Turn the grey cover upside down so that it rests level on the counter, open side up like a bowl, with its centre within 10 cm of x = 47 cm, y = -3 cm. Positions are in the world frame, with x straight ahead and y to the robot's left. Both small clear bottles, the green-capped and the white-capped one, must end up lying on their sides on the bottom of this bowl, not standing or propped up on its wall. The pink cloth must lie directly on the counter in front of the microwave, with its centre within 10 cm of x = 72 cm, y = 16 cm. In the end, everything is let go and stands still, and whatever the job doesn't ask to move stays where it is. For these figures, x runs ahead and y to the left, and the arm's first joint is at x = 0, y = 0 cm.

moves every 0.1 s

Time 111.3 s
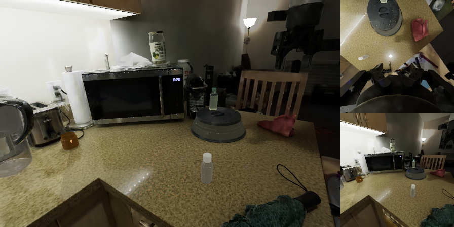C521 R591520379501600501597499523086

R495496507
R490492513
R479499531508501501500
R471509542515502503500
R464521554522503504492
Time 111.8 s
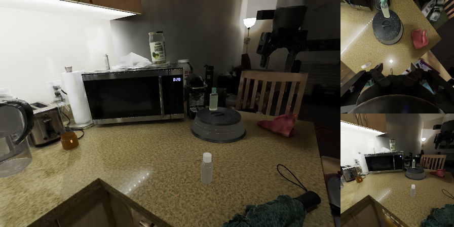C521 R583520391498599514598499521085

R463526556522503504492
R463533557523503504487
R464535556523503504493
R465538555523503504489
R466539555523503503495
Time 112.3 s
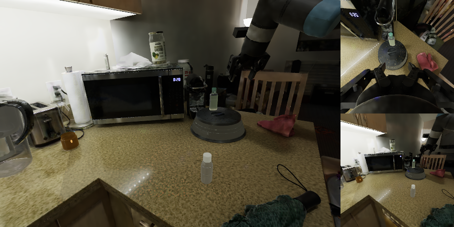C521 R566534417493587549599499516068

R469541554522503503494
R472543553522503503500
R478540544518502503500
R483538536515502503500
R491528523510501502500
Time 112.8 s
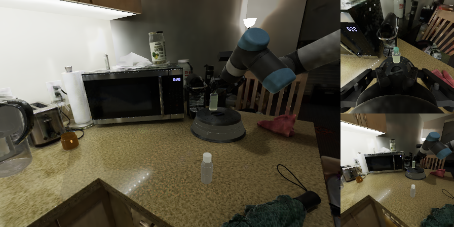C521 R555550438491567573599501512065

R496523516507501501500
R500512506
R500508502
R501504499
R501503499
R501503499
R501503499
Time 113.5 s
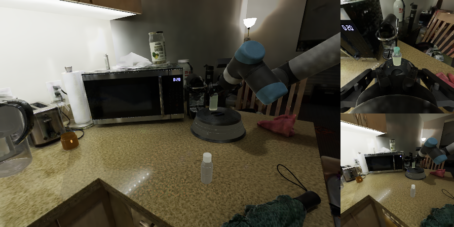C521 R554553441491564576599501512065

R501502499
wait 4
R498507509500501499500
R496514518500502500500
R495524530500503500500
R496527535500504500500
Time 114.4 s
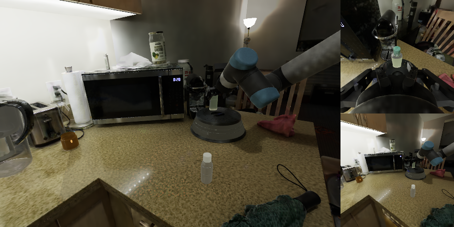C521 R553560448493564576600500509065

R497523530
R498516522
R499507511500500501460
R499502506500500501460
R499499502500500501460
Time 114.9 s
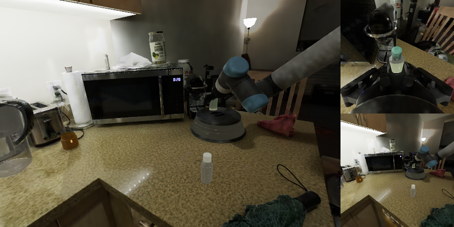C521 R553566455495565576600500507042

R500498502500500500460
R500498502500500500463
R500498502500500500463
R500498501501500501463
hold
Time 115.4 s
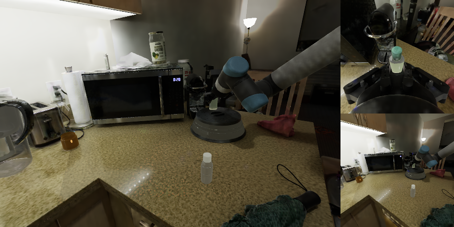C521 R553565455494564576600500507037

hold
hold
R500490500497499499490
R501480500494499498490
R512474504482496495490
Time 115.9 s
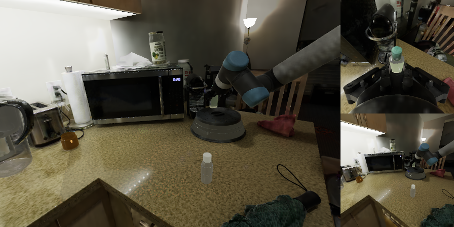C521 R553562455495569572600498508037

R522476508472495493490
R534487513464493491490
R537497515464493491490
R542509516464493491490
R542515516464493491490
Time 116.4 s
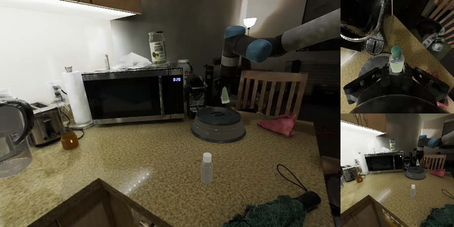C521 R569560461502597525597493521037

R544523516463493490490
R544528516463492490490
R544534515462493490490
R543538514462493490490
R539544511464493490490
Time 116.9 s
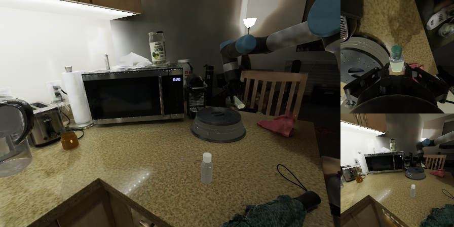C521 R589573467518593468593495536037

R536548508465493491490
R524547501474495493490
R515542497482497496490
R506531495493498498490
R504524496497499499490
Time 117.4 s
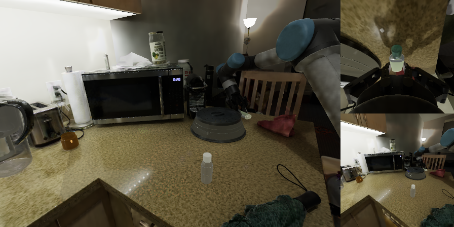C521 R597591467527577442590500543037

R501513498
R500507499
R500503500
R500502499
R500502499
R500502499
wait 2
R500501500500500500517
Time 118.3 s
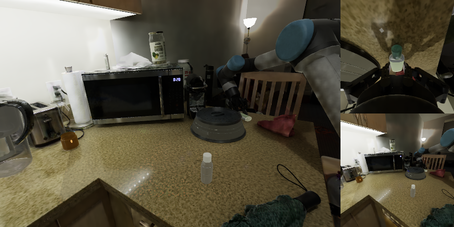C521 R598593466528577442590500543037

R500501500500500500517
R499490502500500500517
R498479504500500500511
R502459501505503502500
R506446496511506503500
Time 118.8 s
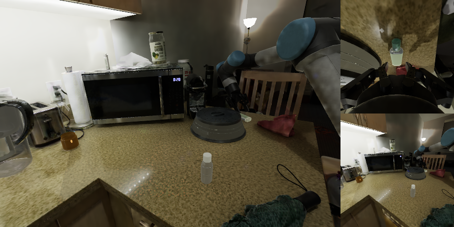C521 R597587467527577442591500542055

R520444477518509505506
R531451463522511505506
R542464448523512506518
R543469447524513506513
R544480444523513507522
